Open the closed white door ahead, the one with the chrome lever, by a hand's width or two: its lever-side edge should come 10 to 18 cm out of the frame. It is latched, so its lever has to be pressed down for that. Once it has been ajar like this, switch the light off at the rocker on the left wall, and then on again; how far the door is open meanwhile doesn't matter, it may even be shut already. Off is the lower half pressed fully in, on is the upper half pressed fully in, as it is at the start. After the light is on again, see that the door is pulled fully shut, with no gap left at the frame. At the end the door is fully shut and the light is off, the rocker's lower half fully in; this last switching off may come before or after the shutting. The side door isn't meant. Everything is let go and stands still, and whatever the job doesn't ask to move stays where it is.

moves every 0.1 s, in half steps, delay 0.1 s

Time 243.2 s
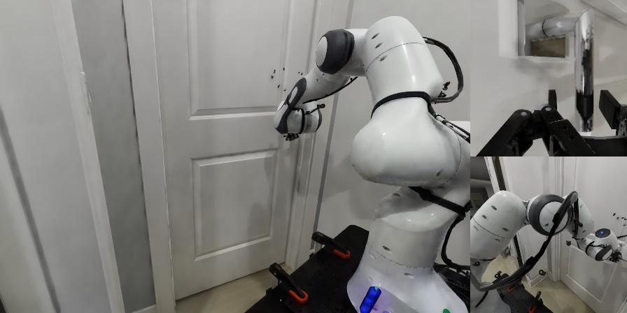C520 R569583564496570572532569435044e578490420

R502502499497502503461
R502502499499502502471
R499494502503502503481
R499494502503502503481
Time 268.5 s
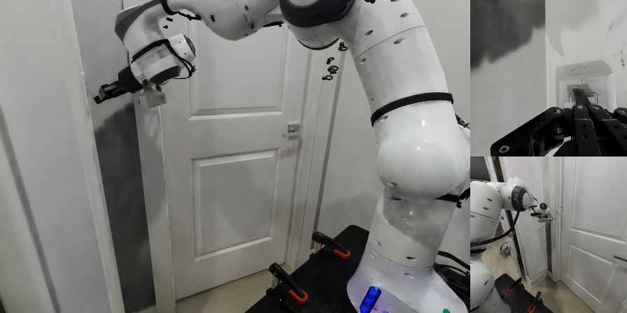C520 R391531454413548512485499401000e537474386

R475500486
R475500486
R476502488
R475500486
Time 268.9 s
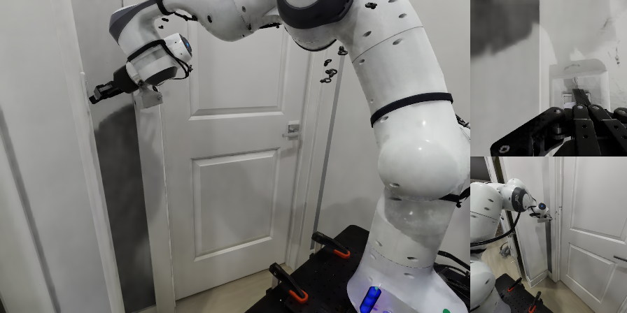C520 R389531453413548513485500401000e536475386

R473500485
R469500479
R465500477
R461500471
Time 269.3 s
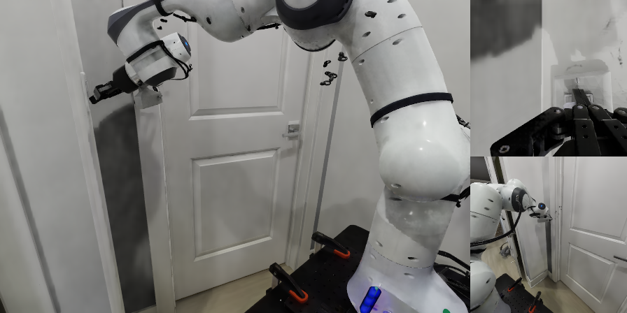C520 R389531453414548514484501401000e535475385

R461500471
R460498469497496505500
R460498469497494505500
R462498469497494505500
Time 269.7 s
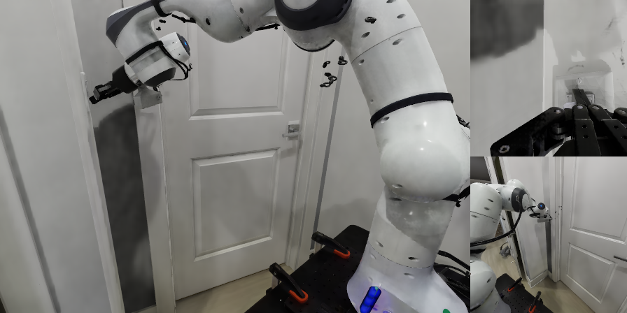C520 R389531454414549516483501401000e535476385

R462498469497494505500
R462498467497494505500
R462498467497492505500
R462498467497492503500
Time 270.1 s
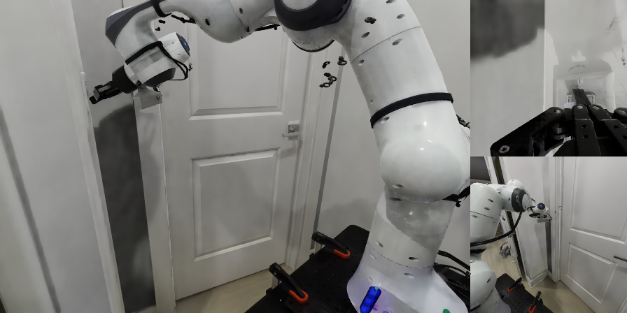C520 R388531454414548516482502402000e535476385

R462498467497492503500
R488494480497492503500
R516488491497492505500
R521488494497492505500
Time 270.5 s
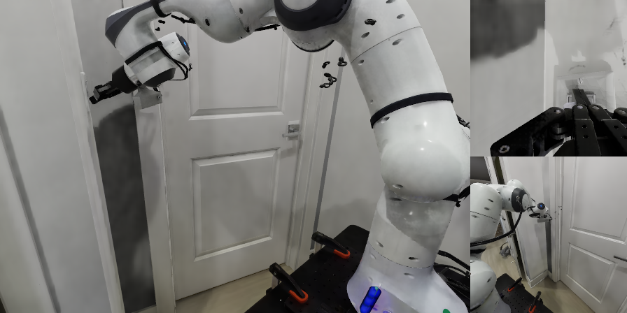C520 R388531454414548516482502402000e535476385

R548476499497492503540
R574470505498492501540
R574472498498492501540
R588462486499492498540
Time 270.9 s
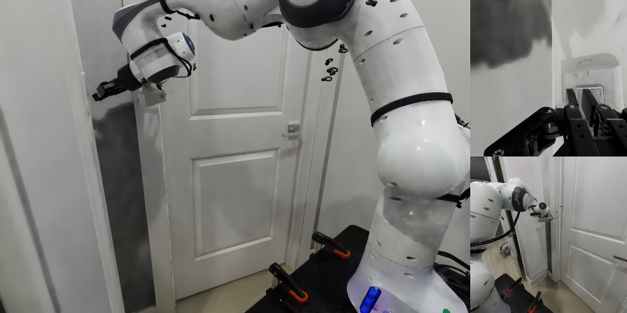C520 R392528457413547516482500402018e538474386

R596456474499490498540
R605446461499490498540
R612440453499490498540
R604444449499492496536
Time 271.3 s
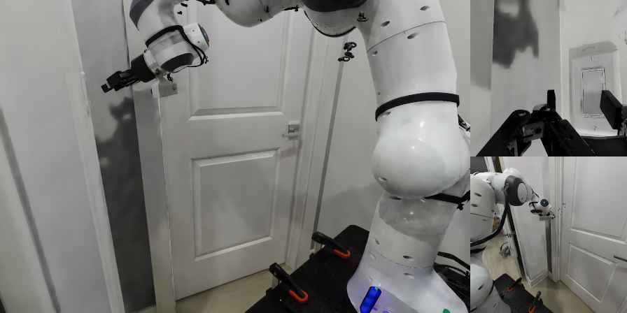C520 R402520458412546516482500402056e546467383

R593454446501492496527
R575470448499492496517
R562482452497494497508
R546496463497494497500
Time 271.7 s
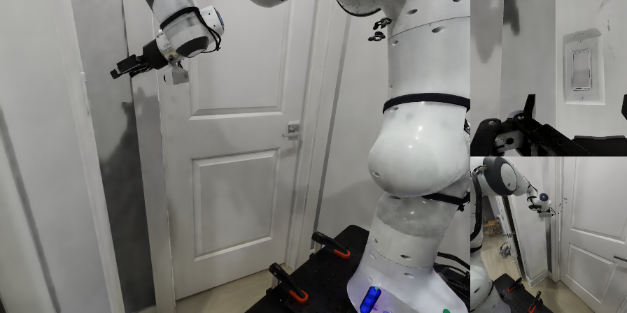C520 R411511455412546516483501401088e554460376

R535504470497494497500
R528508474495494497500
R523510477495494497500
R521508480496494499500
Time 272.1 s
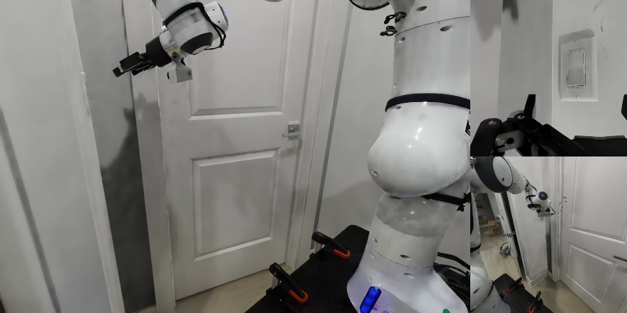C520 R414510453413546515484502401088e556458373

R521506480496494499500
R518504483
R513500488
R508500492
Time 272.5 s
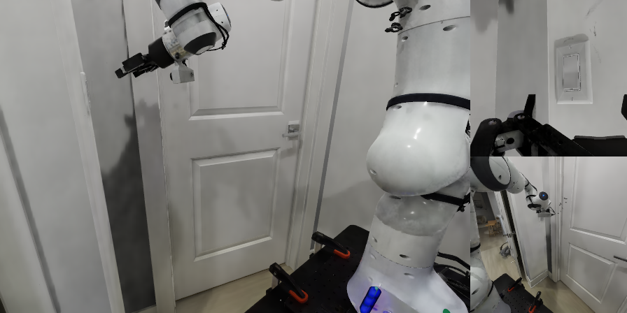C520 R416511451413547513485499401088e557458372

R501500496
hold
R497502503
R497502505
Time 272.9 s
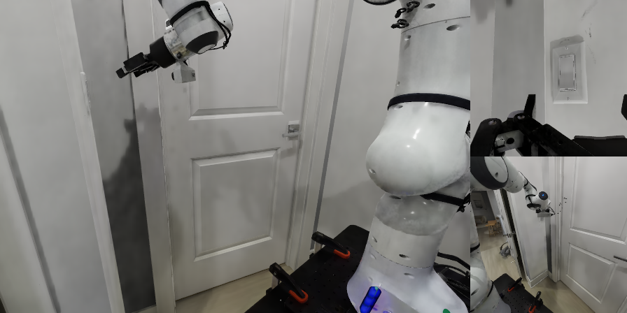C520 R417511450413547512486500401088e558457371

R497500505
R497500503
R495500504
R495500504
R495500504
R495500504
R495500504
R495500504
R495500504
R497498503
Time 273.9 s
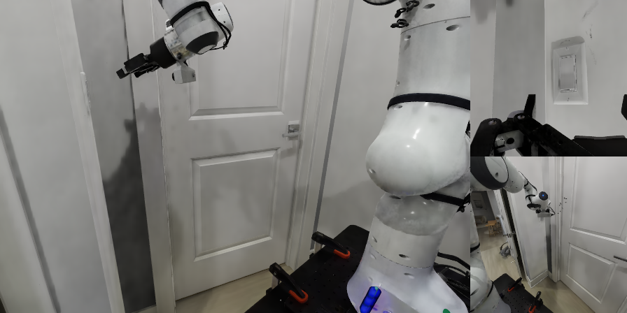C520 R417512450413547512486500401088e558457371

R496498501
R496498501
hold
hold
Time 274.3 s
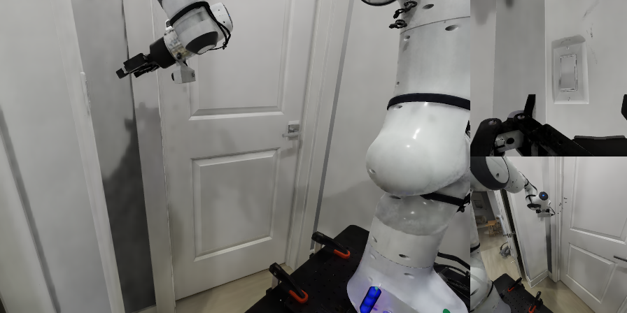C520 R417511450413547512486500401088e558457372

hold
hold
hold
hold
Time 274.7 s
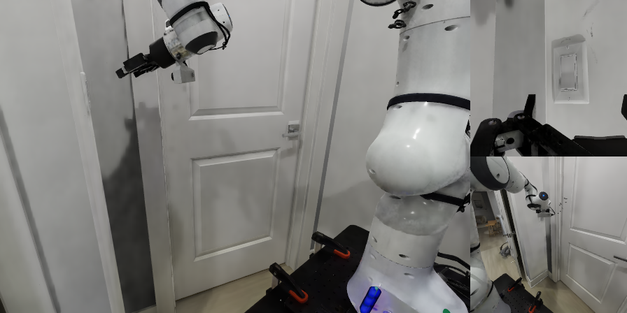C520 R416511451412547512486500401088e558457372

hold
hold
hold
hold
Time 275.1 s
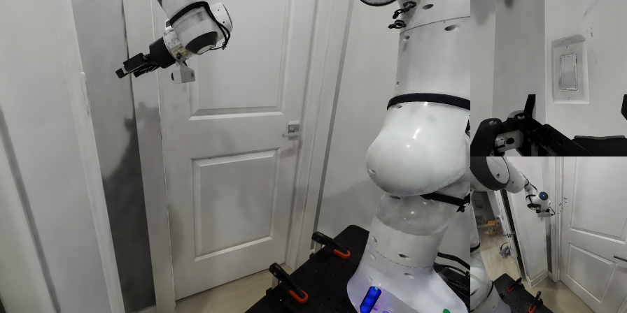C520 R416511450412547512486500401088e558457372

hold
hold
hold
hold
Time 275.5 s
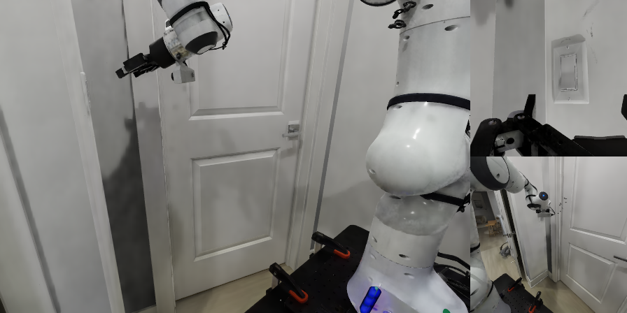C520 R416511450412547512486500401088e558457372

done
